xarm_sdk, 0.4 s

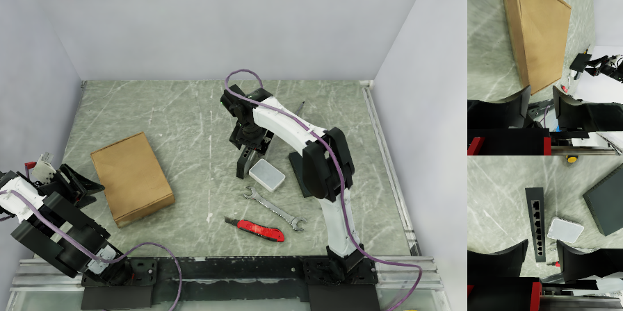R 357 -66 100, 28 -17 -94, -45 -89 3, 65. L 194 380 132, 63 -41 -66, 33 -62 71, 51. Camera -189 2 958, 52 -1 -85, -1 -100 1
right.set_servo_cartesian([357.3, -66.4, 99.7, 178.2, -19.4, -26.1])
right.set_gripper_position(624)
left.set_servo_cartesian([194.2, 379.8, 131.8, 132.9, -14.8, 43.6])
left.set_gripper_position(487)

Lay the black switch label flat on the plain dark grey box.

right.set_servo_cartesian([356.6, -60.4, 90.1, 180.2, -19.7, -25.7])
right.set_gripper_position(622)
left.set_gripper_position(482)
